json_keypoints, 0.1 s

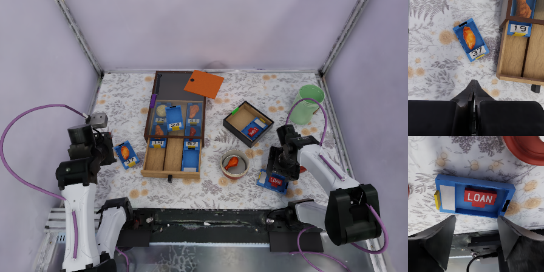R 162 -263 62, 14 0 -99, -23 -97 -4, 62. L 185 335 217, 70 7 -71, 10 -99 0, 0. Camera -174 -3 966, 49 3 -87, 1 -100 -2
{"right": {"points": [146.0, -263.3, 181.1, 171.6, -222.9, 63.7, 153.2, -302.6, 60.8]}, "left": {"points": [101.3, 326.9, 302.6, 186.2, 325.6, 217.2, 184.2, 345.4, 217.2]}}

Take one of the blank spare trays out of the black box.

{"right": {"points": [152.3, -265.8, 184.3, 179.9, -232.2, 65.1, 152.6, -310.0, 65.4]}, "left": {"points": [101.6, 327.0, 302.5, 186.3, 325.6, 217.0, 184.3, 345.5, 217.0]}}
